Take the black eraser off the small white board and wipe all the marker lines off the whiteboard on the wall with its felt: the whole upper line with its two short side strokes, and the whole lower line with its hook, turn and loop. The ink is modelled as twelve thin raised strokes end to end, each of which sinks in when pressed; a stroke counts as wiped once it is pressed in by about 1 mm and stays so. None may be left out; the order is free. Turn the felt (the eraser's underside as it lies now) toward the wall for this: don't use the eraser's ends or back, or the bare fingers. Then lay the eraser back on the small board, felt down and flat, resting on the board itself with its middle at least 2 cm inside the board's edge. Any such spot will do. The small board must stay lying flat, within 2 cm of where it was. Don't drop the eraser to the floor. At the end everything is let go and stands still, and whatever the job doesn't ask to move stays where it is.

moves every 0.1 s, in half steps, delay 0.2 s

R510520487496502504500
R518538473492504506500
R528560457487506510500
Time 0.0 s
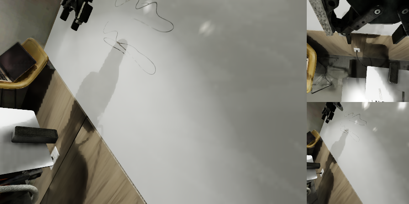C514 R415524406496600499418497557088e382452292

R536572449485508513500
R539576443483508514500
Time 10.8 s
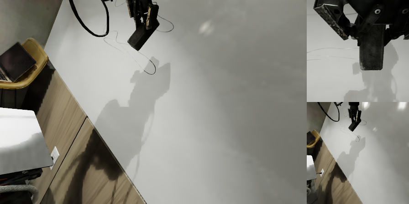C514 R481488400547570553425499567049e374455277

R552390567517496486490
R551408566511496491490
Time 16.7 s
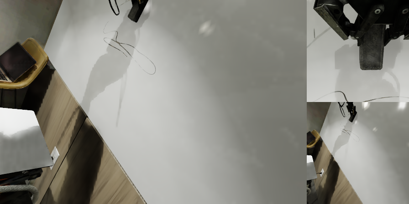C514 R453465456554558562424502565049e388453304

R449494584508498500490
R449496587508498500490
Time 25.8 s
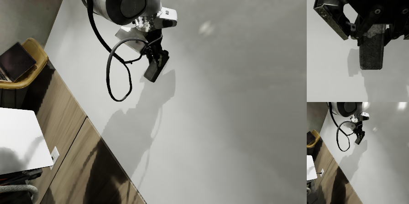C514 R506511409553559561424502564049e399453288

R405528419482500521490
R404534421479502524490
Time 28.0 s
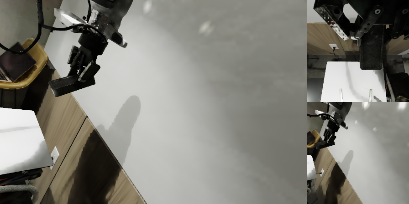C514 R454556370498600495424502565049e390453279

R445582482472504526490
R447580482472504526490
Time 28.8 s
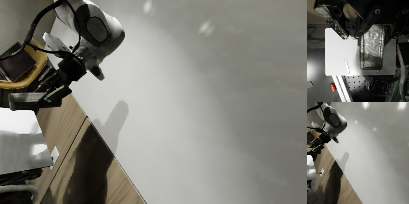C514 R438581362473591467425502566049e399453302

R475590498478502520490
R480584500483500514490
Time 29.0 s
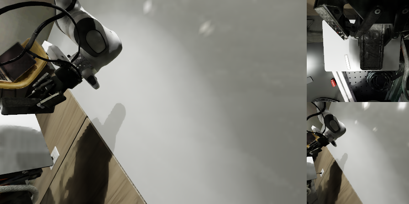C514 R436587360468586461425502566049e402455311

R484576502489500509490
R487564504494502506490
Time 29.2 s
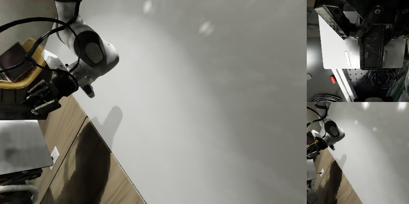C514 R434594359463582455425502566049e404458319

R493550507
R497542509
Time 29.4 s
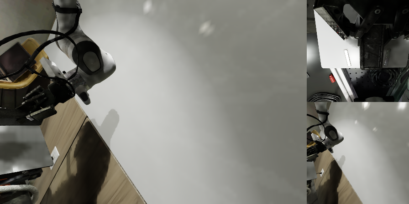C514 R432599359461578452424503565049e406460325

R500534508
R502530510
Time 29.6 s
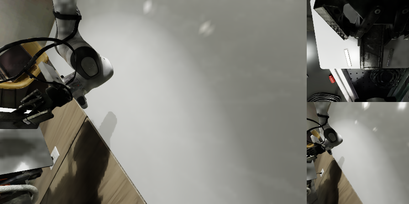C514 R431603358460577450425503566049e407462328

R502528510506502497490
R502528510506502497490
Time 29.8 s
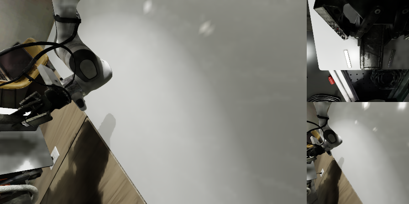C514 R431605358460577450425503566049e407463330

R500528508506502497490
R500528508506502497490
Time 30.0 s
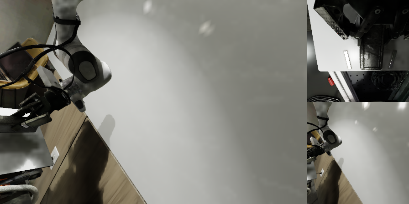C514 R431606358460577450424503565049e408464331

R502524507506502497490
R502518507506502497490
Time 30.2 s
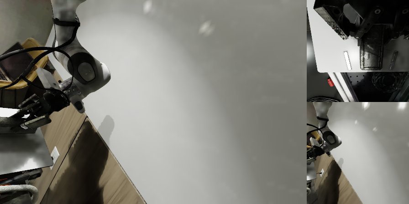C514 R431608359460577450424503565049e408465332

R503512508506504497490
R503508508506504497490
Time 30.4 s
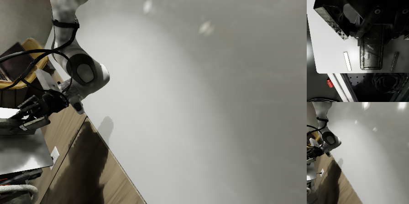C514 R431609358460577450424503565049e408465333

R503506508506504497490
R503506506
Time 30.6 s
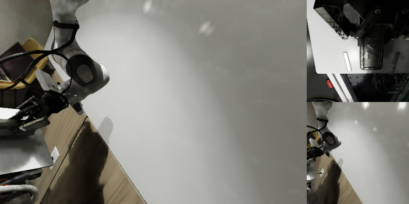C514 R431610359460577450424503565049e408465333

hold
hold
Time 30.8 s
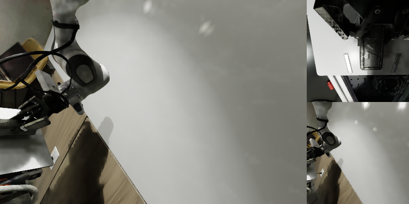C514 R431610360460578451425502566049e408465333

R499502496
R497500494
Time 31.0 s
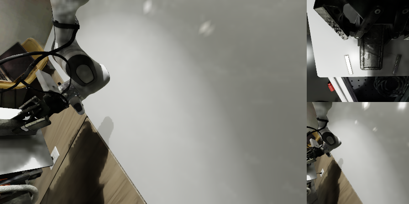C514 R431610360460578452425502566049e408465333

R497500494
R497498497
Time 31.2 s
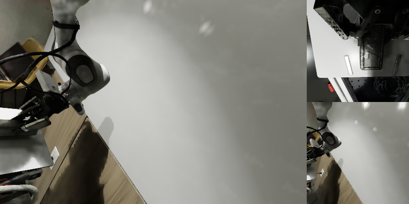C514 R432611360460578452425502566049e409465333

hold
hold
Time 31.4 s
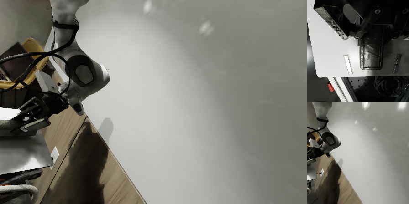C514 R431611360460578452425502566049e409465333

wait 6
R500504500
R499510499
R499510499
R499516499
R500520500
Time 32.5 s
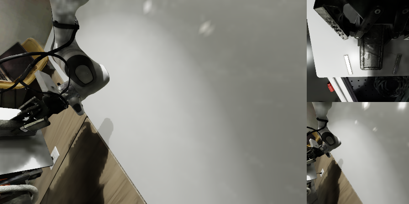C514 R431611360460579453425502566049e408465333

R500518500
R501524499
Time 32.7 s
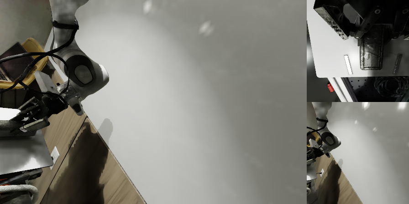C514 R431611359460579453425502566049e408465333

R501528499
R503526500
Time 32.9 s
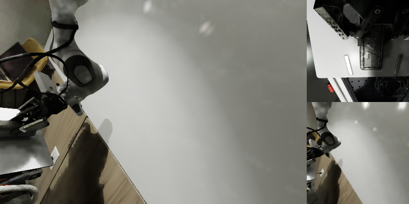C514 R431612359460579453425502567049e408465333

R503528500
R503530500
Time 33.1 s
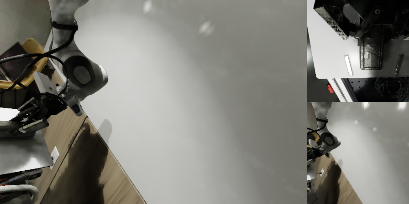C514 R431612359460579453425502567049e409466333

R504532501
R500500500500500500490
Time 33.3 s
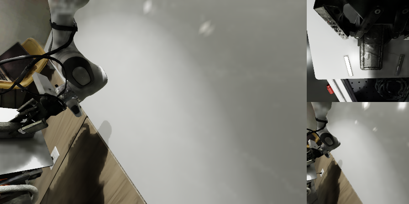C514 R431613359460579453425502567049e409466334

R500500500
hold
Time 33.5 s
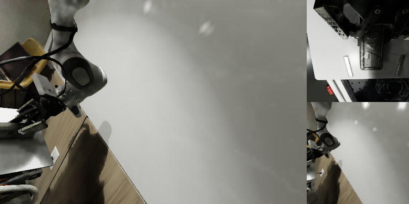C514 R431614359460579453426502567049e409466334

hold
R499500499500500500539
R499500499500500500539
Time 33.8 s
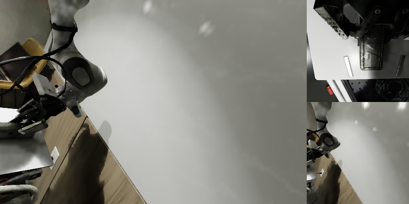C514 R431614359460579454426502567049e409466334

R499500499500500500539
R500500500500500500531
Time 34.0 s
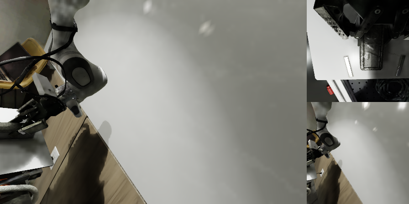C514 R431614359460579454426502567053e409466334

R500500500500500500522
R501500499500500500513
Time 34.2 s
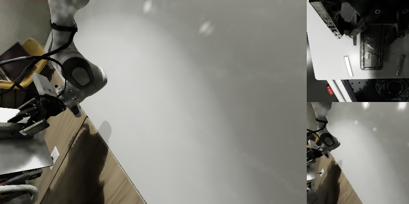C514 R431614359460579453425502567070e409466334

hold
hold
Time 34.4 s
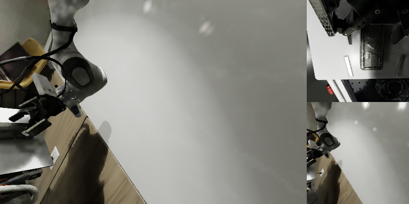C514 R431614359460579453425502567086e409466334

hold
hold
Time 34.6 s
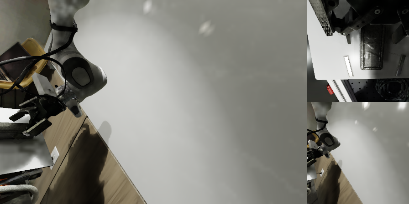C514 R431614359460579454426502567088e409466334

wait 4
R500478500
R501458501
R504420504
R506388503
R511370505
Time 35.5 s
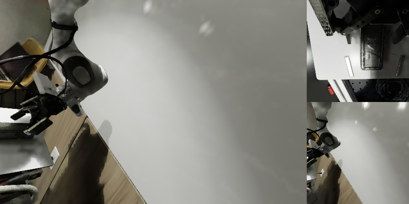C514 R431612360460580455426501567088e408465332

R519364510
R521384510494502497500
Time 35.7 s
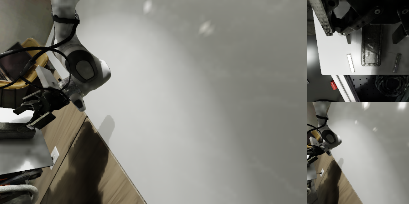C514 R431605361460580455425500566088e407462328

R523408508493502499500
R517444503491502497500
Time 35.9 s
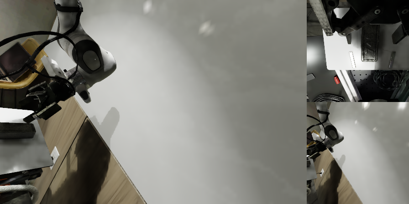C514 R431596362460580456425499566088e405459322

R513470498490500499500
R510488496490500499500
